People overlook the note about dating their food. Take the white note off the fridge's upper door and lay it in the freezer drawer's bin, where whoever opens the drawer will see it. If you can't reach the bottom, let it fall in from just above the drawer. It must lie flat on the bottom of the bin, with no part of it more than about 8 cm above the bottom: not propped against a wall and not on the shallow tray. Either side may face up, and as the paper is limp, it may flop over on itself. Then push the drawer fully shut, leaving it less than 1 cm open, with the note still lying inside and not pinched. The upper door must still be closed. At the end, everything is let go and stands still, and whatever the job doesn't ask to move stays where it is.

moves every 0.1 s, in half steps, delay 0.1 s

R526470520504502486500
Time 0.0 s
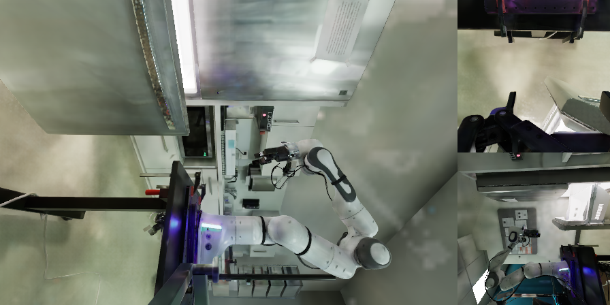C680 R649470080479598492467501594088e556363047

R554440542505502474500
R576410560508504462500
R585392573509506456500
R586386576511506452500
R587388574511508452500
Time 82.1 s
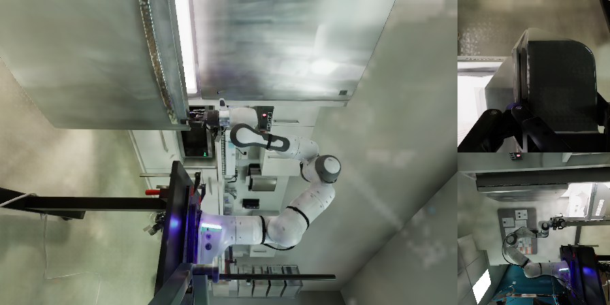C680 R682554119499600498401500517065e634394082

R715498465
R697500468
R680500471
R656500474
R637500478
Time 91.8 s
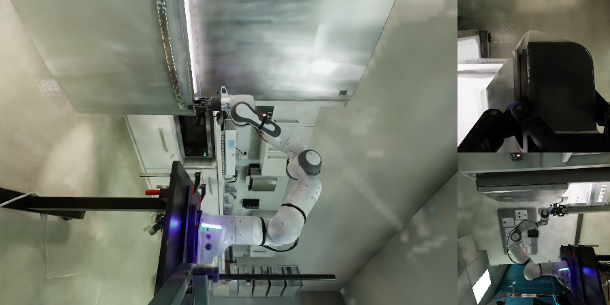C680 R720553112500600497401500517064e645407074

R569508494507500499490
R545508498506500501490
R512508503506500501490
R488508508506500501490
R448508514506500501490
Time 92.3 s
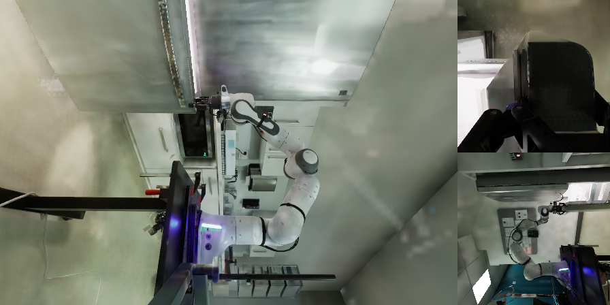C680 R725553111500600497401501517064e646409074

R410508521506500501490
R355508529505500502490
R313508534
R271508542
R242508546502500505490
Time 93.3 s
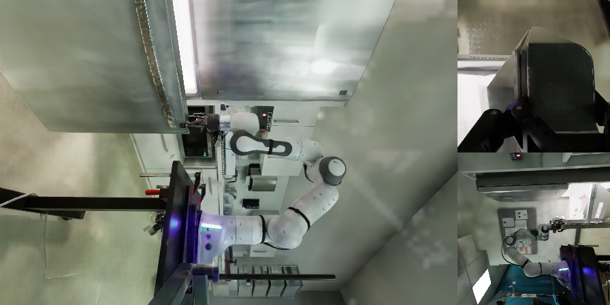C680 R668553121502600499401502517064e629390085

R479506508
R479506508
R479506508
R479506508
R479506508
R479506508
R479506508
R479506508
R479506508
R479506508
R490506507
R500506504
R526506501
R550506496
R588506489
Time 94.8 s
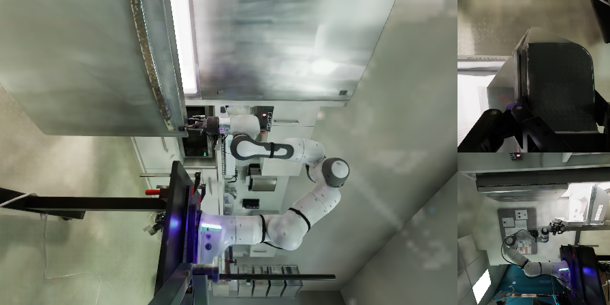C680 R665553121501600499401501517064e627389087

R628506483
R675506476
R714506469
R737508466
R746508466
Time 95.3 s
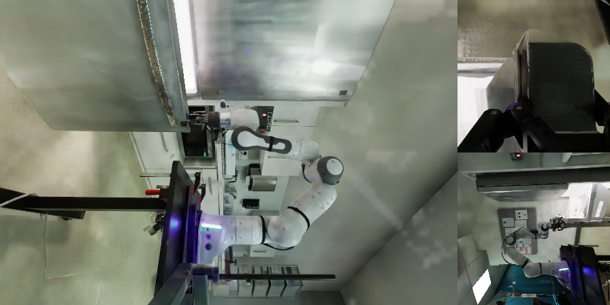C680 R678553119499600498401499517064e633392082

R739508465
R730508467
R708508471
R691510474
R665510480505500498490
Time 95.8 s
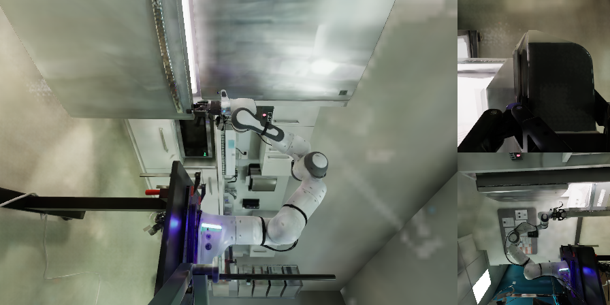C680 R709552114499600497401500517064e642402075

R644510482507500499490
R618510487507500499490
R596512491507500499490
R568512495507500499490
R544512500509500500490
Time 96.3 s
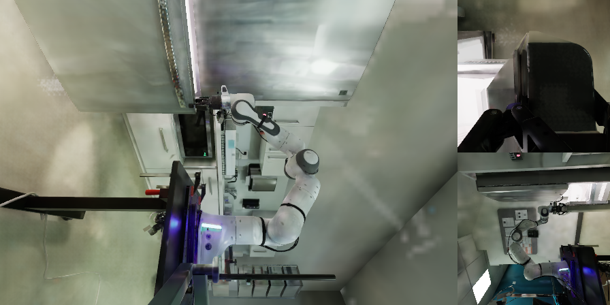C680 R724552111500600496401500517064e646409074

R511512505509500500490
R487512509509500500490
R447512516509500500490
R409512523508500501490
R355512529505500502490
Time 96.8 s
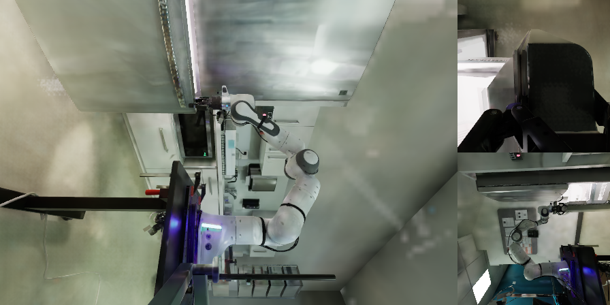C680 R724552111502600498401502517064e645408074

R313512536
R270510543502500505490
R239510549501500507490
R210510554501500507490
R194510557501500507490
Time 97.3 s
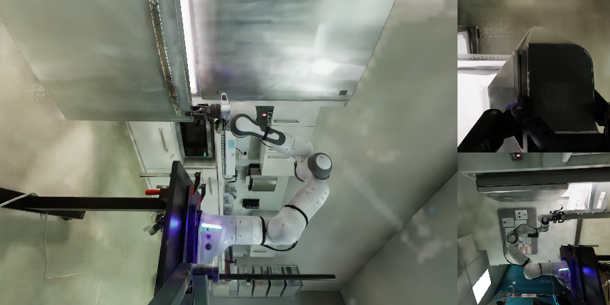C680 R696552116503600499401503516064e638397078

R263508545501500507490
R341508532501500507490
R419508519
R481508509
R481508509
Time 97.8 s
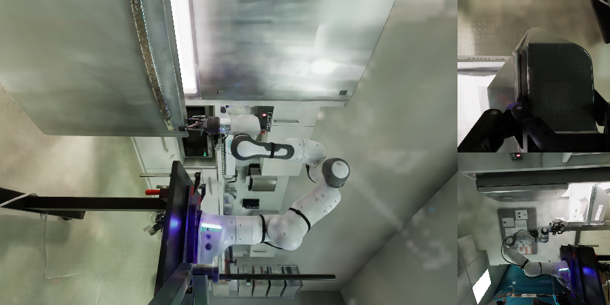C680 R665552121502600499401502517064e627389087

R481508509
R481508509
R481508509
R481508509
R481508509
R481508509
R481508509
R481508509
R490508507
R502508505
R528508502
R554508496
R596508491
R639508484
R689510475
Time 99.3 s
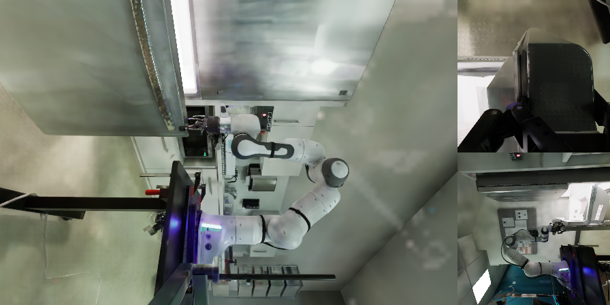C680 R666552121500600499401500517064e628389085

R729510469
R753510465
R760510463
R753510465
R740512468
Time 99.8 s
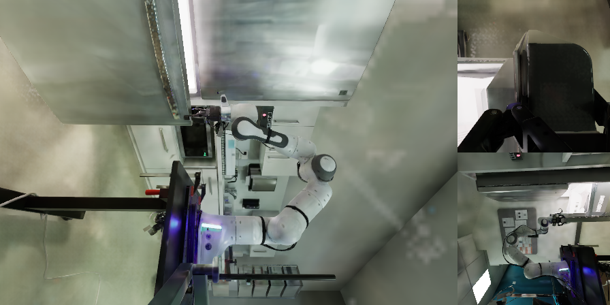C680 R694552116499600497401500517064e637396078

R719512471
R700512474507500499490
R672512479507500499490
R652514483507500499490
R622514487507500499490
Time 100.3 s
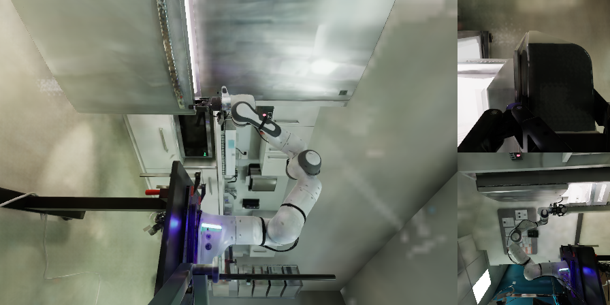C680 R722552111499600497401500517064e645407074

R601514491507500499490
R570514496509500500490
R548514500509500500490
R515514505509500500490
R489514510509500500490
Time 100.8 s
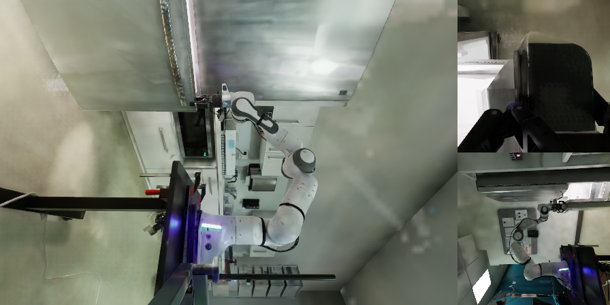C680 R730552110500600496401500517064e648412073

R446514517509500500490
R403514525508500501490
R343514532505500502490
R295514542505500504490
R246514548502500505490
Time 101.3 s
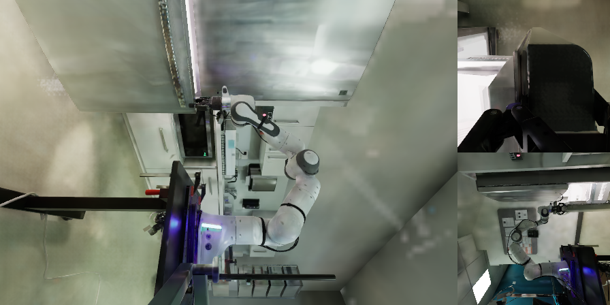C680 R722552111503600499401503516064e645407074

R215512554501500507490
R184512559501500507490
R165512562503500508490
R243512549503500508490
R329510535503500508490
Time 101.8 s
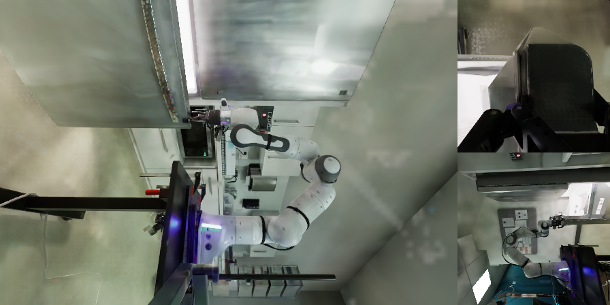C680 R678552119503600499401503517064e632392082

R414510521501500507490
R500500500500500500490
R500500500500500500490
hold
R510500498
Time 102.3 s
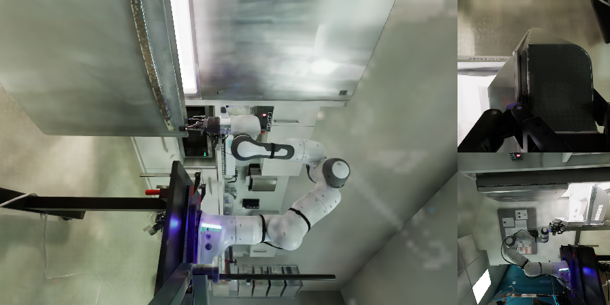C680 R665552121502600499401502517064e627388087

R522506499501500503490
R532510501503498503490
R556510497
R582510493
R620510486
R658512479
R699512473
R727512468
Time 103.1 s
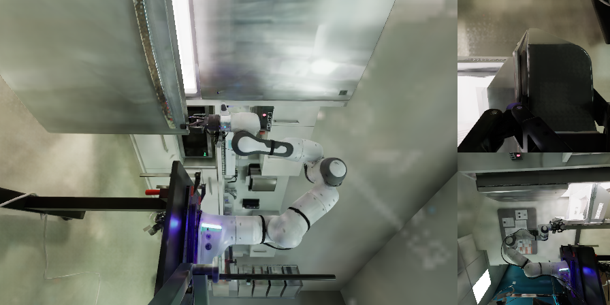C680 R672552120500600498401500517064e630390083

R741512466
R747512467
R740512468
R731514470
R710514472
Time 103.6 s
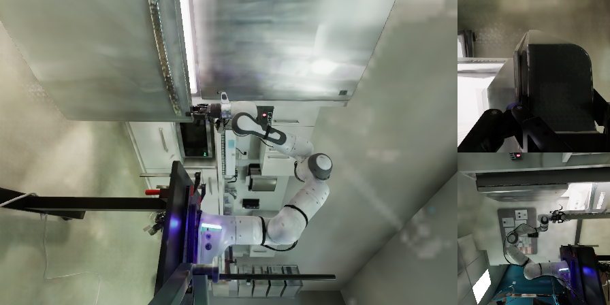C680 R703552114500600497401500517064e640399076

R693514475506500501490
R667514479506500501490
R648516483507500499490
R619516488509500500490
R595516493509500500490
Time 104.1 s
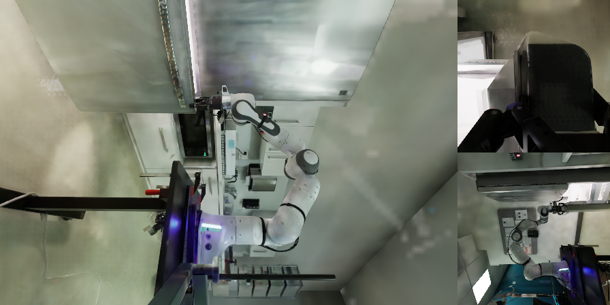C680 R726552111500600496401500517064e646409073

R567516497509500500490
R544516500509500500490
R513516506509500500490
R487516509509500500490
R444516517509500500490
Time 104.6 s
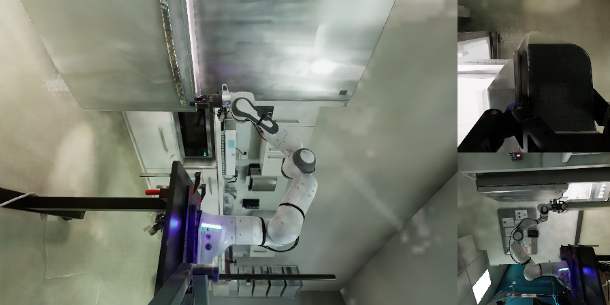C680 R730552110500600496401501517064e647411073

R402516524508500501490
R342516534505500502490
R293516541504500506490
R246516548502500505490
R215514554501500507490
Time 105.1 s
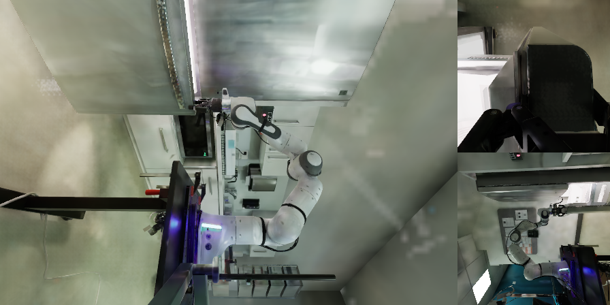C680 R716552112503600499401503517064e643404074

R184514559501500507490
R165514562503500508490
R243512549503500508490
R328512537503500508490
R413512522501500507490
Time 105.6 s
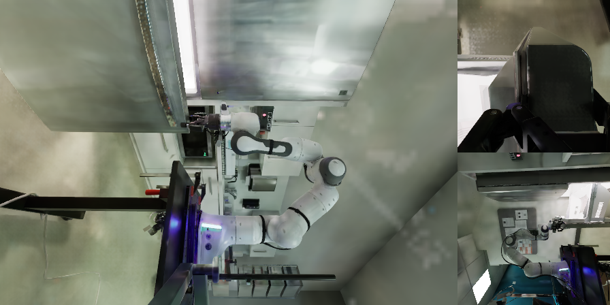C680 R669552120502600499401502517064e629390085

R480512511
R480512511
R480512511
R480512511
R480512511
R480512511
R480512511
R480512511
R480512511
R480512511
R496506505503498503523
